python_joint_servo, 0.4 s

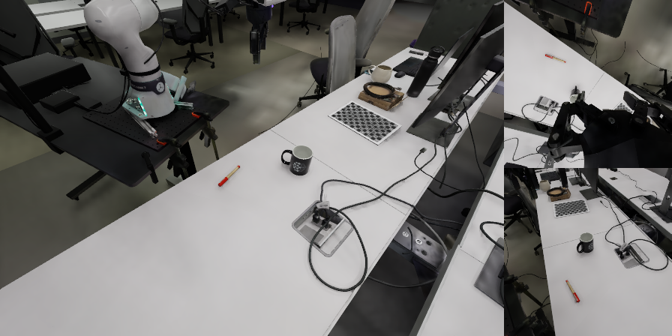R joints 11 -18 5 -145 13 127 -6, 403 148 403, -3 15 -99, -25 96 16, 87. Camera 741 -531 681, -32 60 -73, 88 48 0
arm.servo_j([0.196, -0.318, 0.082, -2.531, 0.231, 2.224, -0.106])
arm.gripper.move(0.087)

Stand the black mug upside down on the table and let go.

arm.servo_j([0.174, -0.139, 0.063, -2.427, 0.242, 2.219, -0.037])
